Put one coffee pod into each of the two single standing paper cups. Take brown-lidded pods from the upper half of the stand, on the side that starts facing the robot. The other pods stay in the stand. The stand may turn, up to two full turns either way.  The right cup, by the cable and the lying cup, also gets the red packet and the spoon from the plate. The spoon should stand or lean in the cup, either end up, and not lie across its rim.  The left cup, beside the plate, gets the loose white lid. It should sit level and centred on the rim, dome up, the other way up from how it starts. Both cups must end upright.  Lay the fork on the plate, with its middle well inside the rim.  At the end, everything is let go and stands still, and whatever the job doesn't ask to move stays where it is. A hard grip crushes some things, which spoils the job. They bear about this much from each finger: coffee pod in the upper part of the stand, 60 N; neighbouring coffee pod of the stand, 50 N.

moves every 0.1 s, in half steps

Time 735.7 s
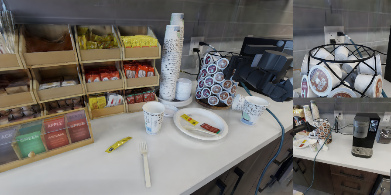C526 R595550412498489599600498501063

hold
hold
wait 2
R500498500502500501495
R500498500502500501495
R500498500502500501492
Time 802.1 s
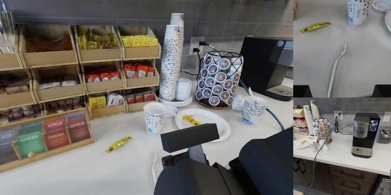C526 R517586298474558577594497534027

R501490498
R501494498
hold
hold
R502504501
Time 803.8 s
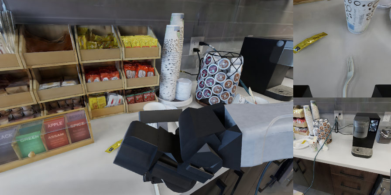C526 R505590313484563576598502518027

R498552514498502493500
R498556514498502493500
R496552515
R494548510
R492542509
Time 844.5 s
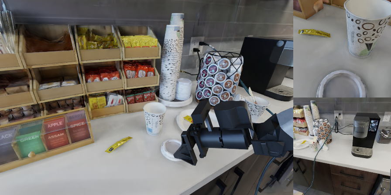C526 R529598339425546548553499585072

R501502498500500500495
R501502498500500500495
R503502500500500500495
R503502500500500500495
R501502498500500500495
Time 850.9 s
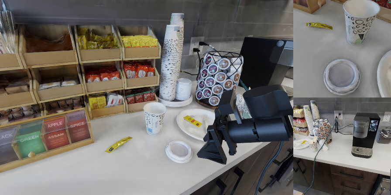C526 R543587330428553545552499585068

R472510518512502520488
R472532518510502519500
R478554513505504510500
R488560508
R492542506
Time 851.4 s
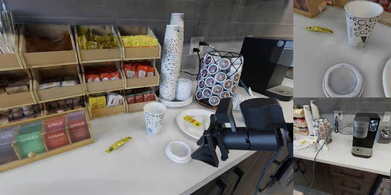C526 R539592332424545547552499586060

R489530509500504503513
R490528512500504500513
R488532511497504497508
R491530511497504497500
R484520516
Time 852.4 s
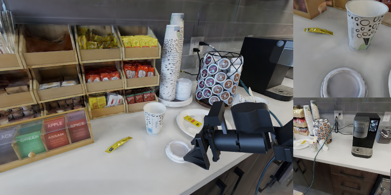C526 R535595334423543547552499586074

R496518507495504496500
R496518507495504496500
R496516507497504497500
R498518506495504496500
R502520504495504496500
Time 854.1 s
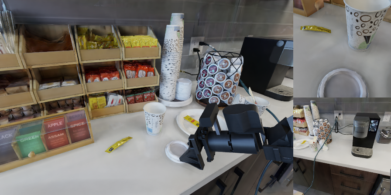C526 R533598336425545548553499585074

R493498505
R497498503
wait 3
R497498503
R496498505
R496498505
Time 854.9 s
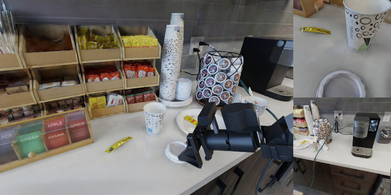C526 R532598337425545548553499585074

R497498503
hold
hold
hold
R500500500501498498495
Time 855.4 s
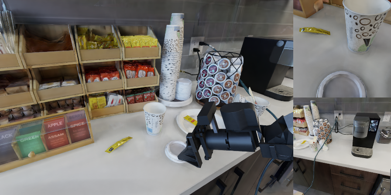C526 R532598337425546548553499585073

R500500500501498498495
R500500500500498500495
R500500500500500500495
R500500500500500500495
R498500499500500500509
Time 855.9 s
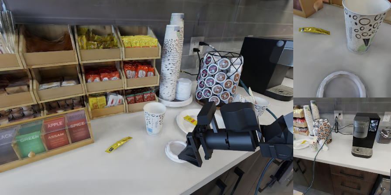C526 R532598337425546548553499585071

hold
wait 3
R500496500
R500492500
R500488500
R500484500
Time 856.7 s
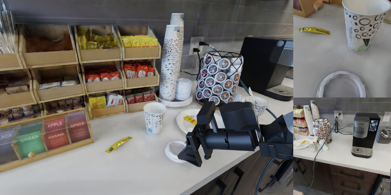C526 R532598338425546548553499585072

R500484500
R501486498
R501484498
R501484498
R501486498
R501486498
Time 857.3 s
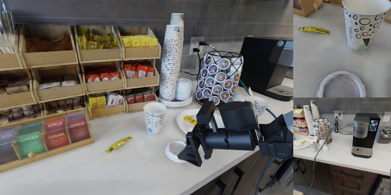C526 R532598337425547547553499585072

R502486501
R500486500
R499488502
R499494502
hold
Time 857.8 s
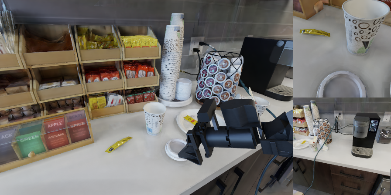C526 R532596338425546548553499585072

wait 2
R505492497500500497500
R510482495497500495500
R512462495495500493500
R511446496495500493500
R505426507495500493500
R504412517497502495500
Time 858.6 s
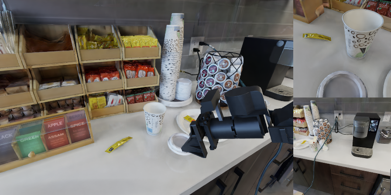C526 R533586337426548547554499584072

R496400533498504496500
R491394545500504497500
R478416557500506497500
R469438565498504499500
R476478547497502495500
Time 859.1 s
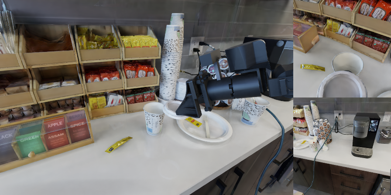C526 R527560349425540553557499582072

R485522530493500489500
R495554509489500485500
R495556506489498485500
R489538509493498489500
R488522511497498495500
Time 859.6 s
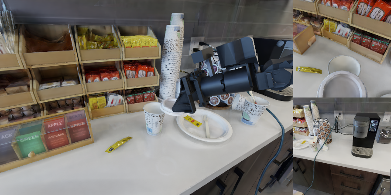C526 R526562352427544552558499581072

R492516509
R495522506
R495524506
R495524506
R495524506
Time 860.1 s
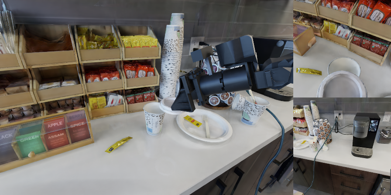C526 R525562352427544552558499582072

R496524505
R499518502
R500508500
hold
R499494502
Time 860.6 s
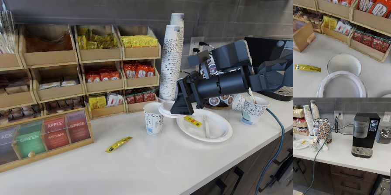C526 R525565352427546551557499582072

R499496502
hold
hold
hold
R488504511498502499500
R473510522
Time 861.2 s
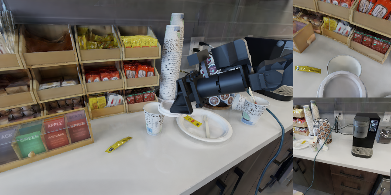C526 R524564353427545551557499582072

R459514536
R459518536
R472518526497502495500
R478514520
R480510517
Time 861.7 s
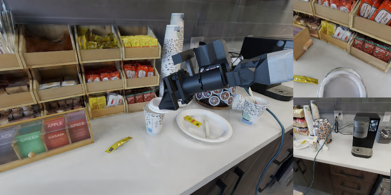C526 R516565360427545552558499582072

R480508517498502499500
R484512516
R490516512
R491520511
R494522508498502499500
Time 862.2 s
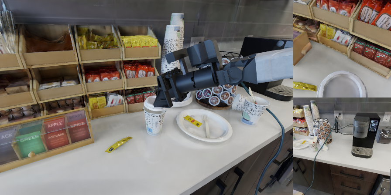C526 R512566363427545552558499582072

R495520506
R497520503
R497518503
R497512503
R497510503
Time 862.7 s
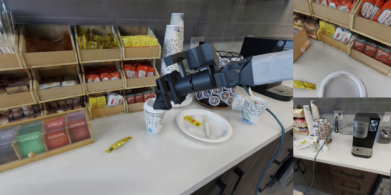C526 R512568363428546552558499582072

R499508504
R497510503
R499508502
R502508501
R503508500
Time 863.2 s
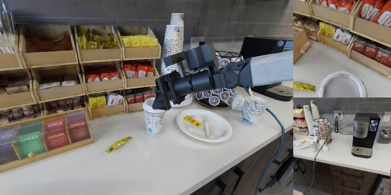C526 R512568364427545552558499582072

R503508500
R504506498
R501504498
hold
hold
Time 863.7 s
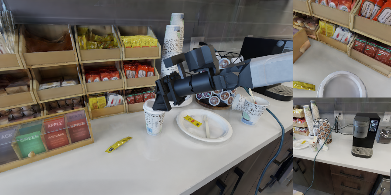C526 R512569363428545552558499582072

hold
R501500498500500500514
hold
hold
hold
R500496500
hold
R500496500
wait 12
R503492497498500499500
R505486497497500497500
R515476489495500493500
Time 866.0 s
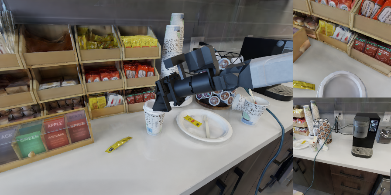C526 R512569363428546552558499582073

R525468479494500492500
R545456465492500488500
R557448457492500488500
R557450457492500491500
R551454462494500492500
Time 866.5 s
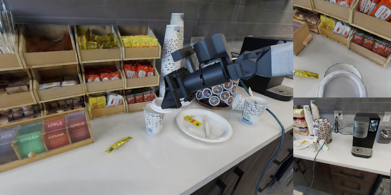C526 R520563358430552550558499582073

R543468468494500492500
R539482470492500491500
R535488474492500491500
R531486476494500492500
R525484482497500495500
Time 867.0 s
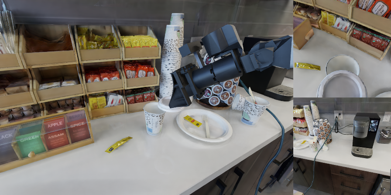C526 R525560354432556548558499582073

R527476481
R529472478497500497500
R524474481
R516476487
R511484491
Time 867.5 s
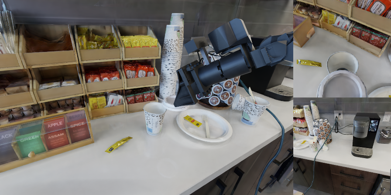C526 R528558352433557548558499582073

R509490492
R508490494
R508490494
R507488495
R504486498
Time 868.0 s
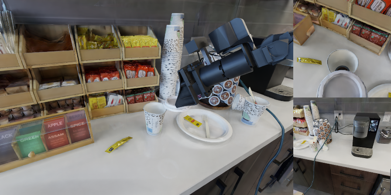C526 R529558351434558547558499582073

R501490498
R500494500
hold
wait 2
R499498502500500500495
R499500502500500500495
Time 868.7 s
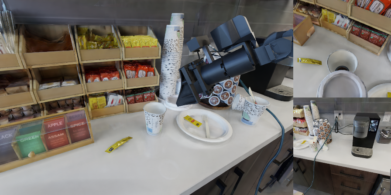C526 R530557351434558547558500582072

R497498500500500500495
R496498502500500500495
R496498502500500500495
R496498502502500501495
R496498502502500501509
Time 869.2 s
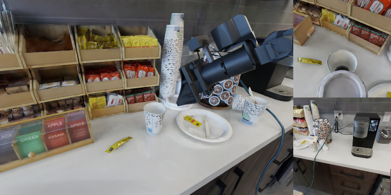C526 R530557351434558547558500581071

hold
hold
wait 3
R480502514505500507500
R461504527509500511500
R446512539511500515500
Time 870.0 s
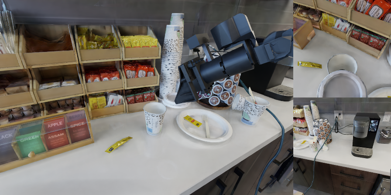C526 R527555352432554549558499581071

R440526546510500513500
R441538545509500511500
R444540542508500509500
R460528529506500508500
R464522527506500508500
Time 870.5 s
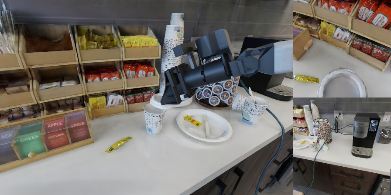C526 R518561359429548551558499581071

R467520524505500507500
R468522523506500505500
R476534519
R484540513
R488540511500500497500
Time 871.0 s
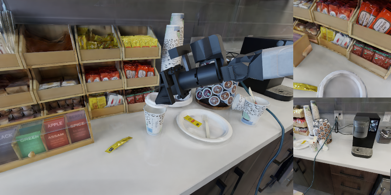C526 R514563362427544552558499581071

R489540509
R492538509
R492534509
R494532508498500496500
R496536505
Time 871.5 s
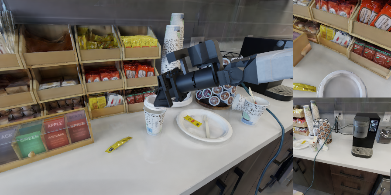C526 R513565363427544552558499581071

R495534503
R499532502
R499530502
R499530502
R499530502
R499530502
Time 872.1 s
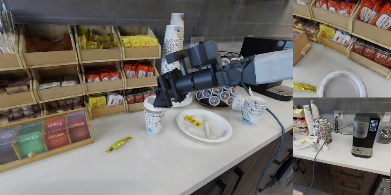C526 R512566363427544552558499581071

R499528502
R499518502
R500506503
hold
hold
R500498500500500500514
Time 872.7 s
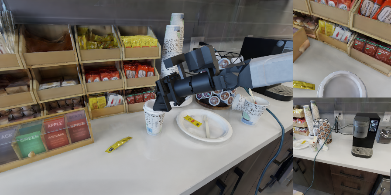C526 R512569363428546552558499581071

hold
hold
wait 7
R505506497497500495500
R507512495492500491500
R508514494493500489500
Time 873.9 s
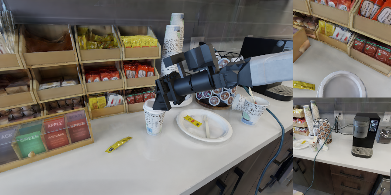C526 R512568364428547552558499581072

R508516494492500488500
R509520492490500487500
R510520495490500487500
R510518495490500487500
R508516494490500487500
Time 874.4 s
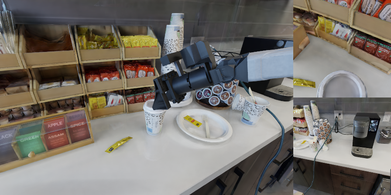C526 R512568364430552550558499581072

R507514495490500487500
R507512495490500487500
R507512495490500487500
R507514495490500487500
R507516495490500487500
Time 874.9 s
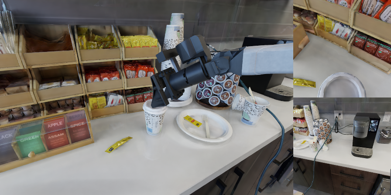C526 R511567364433556548558500581072

R510518495492500488500
R511520493492500491500
R512520492494500492500
R509518492495500493500
R505516494
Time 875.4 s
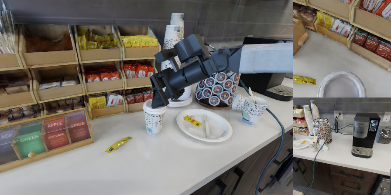C526 R512567364434559547558500581072

R507514495
R505512497
R504510498
R501508498
R501506498
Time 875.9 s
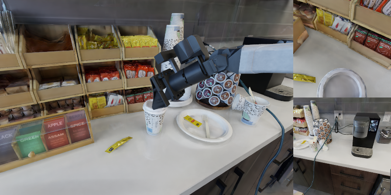C526 R512568363435560546558500581072

R501506498
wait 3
R501500498
R504498498498500499500
R504496498
R504492498
R501492498
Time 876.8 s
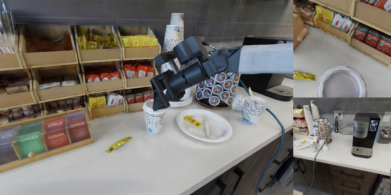C526 R513569363436562546558500581072

R498488499
R497486500
R497486500
R496484502
R496484502
